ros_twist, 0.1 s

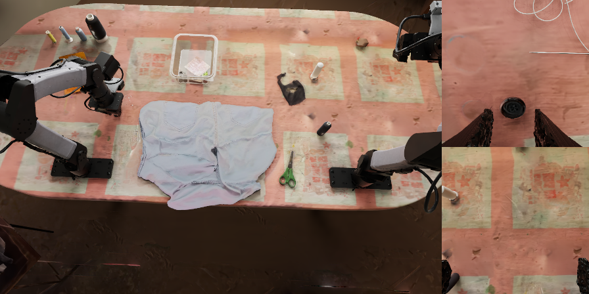R 275 -514 306, 47 -1 -88, -1 -100 1, 94. L 206 388 22, -2 -1 -100, -10 -99 2, 33. Camera -266 -6 962, 35 1 -94, 4 -100 0

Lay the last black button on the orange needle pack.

right_twist: {linear: {x: 0.000, y: 0.000, z: 0.000}, angular: {x: 0.00, y: 0.00, z: 0.00}}
right_gripper: {position: 0.094}
left_twist: {linear: {x: 0.006, y: -0.004, z: -0.019}, angular: {x: 0.00, y: 0.00, z: 0.00}}
left_gripper: {position: 0.035}
